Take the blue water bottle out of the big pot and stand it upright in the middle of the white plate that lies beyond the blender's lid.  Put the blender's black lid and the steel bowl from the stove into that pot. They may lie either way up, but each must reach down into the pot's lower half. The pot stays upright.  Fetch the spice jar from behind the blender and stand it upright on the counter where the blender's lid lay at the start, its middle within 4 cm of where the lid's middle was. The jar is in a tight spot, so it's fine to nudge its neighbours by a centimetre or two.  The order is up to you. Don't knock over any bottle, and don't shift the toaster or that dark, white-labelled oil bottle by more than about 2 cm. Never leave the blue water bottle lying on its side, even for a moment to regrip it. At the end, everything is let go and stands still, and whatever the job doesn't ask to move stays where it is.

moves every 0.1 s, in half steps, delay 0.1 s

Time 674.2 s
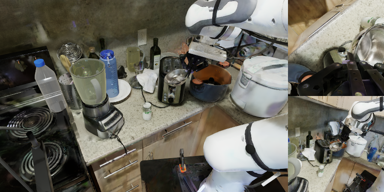C541 R552619421478598503403478514003e582529302

R591490577498506492497
R591490577498506492497
R593492576497508493497
R593494576496508491497
R594498578496506491497
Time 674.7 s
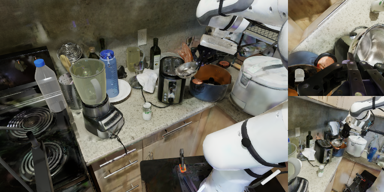C541 R566617433479598505404478519003e581527312

R593504580496506491497
R593508580496506491497
R591514581497506493497
R588518580497504493497
R584520580497504495497
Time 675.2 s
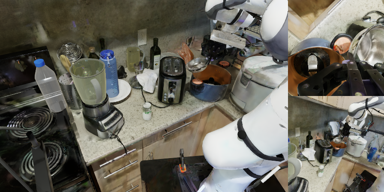C541 R581618445481598505405480523003e580527324

R580526582497504495497
R578530583
R577534585
R575540584
R573546585
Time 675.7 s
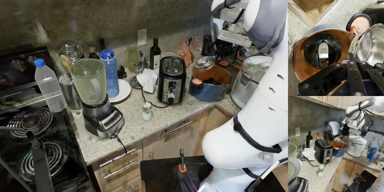C541 R594623457482598505405481525003e579529339

R572550583
R560566576
R547578568
R538588564
R524594553
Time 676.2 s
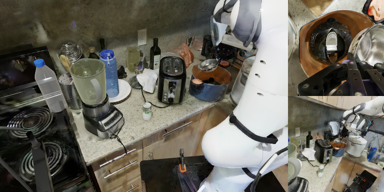C541 R603634467481598503405481525003e580534354

R513598542
R504592533
R501568526
R500558520
R500550515505502496497
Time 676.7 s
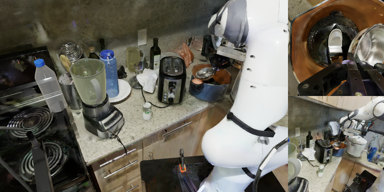C541 R603650471482598502405482525003e579539364

R501546513505502496497
R503542512505502496497
R505538511505500496497
R505532511505500496497
R505528511505500496497
